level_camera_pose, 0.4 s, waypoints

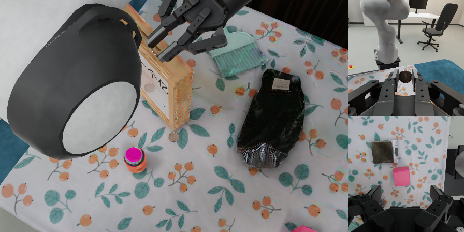R 292 479 6, -3 100 -1, -52 -3 -85, 85. L -20 489 339, -76 36 -54, -61 -11 79, 23. Camera 779, -1 91 40, 100 1 0
R573620252497600499448497415085 L495622335424536446439489579023

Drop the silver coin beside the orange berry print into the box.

L493630349422527443441500581000
